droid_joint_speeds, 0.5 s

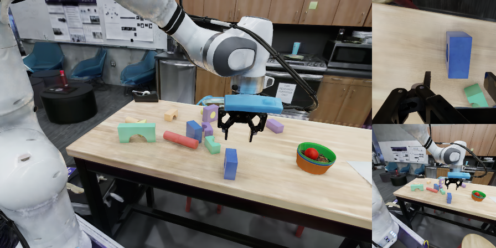R joints -15 0 -22 -125 1 127 -56, 438 -317 141, 2 -1 -100, -33 95 -1, 72. Camera -122 -418 494, 78 40 -49, 47 -88 2

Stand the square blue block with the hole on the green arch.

[0.01, 0.08, 0.01, -0.17, 0.03, 0.22, -0.03, 0.28]
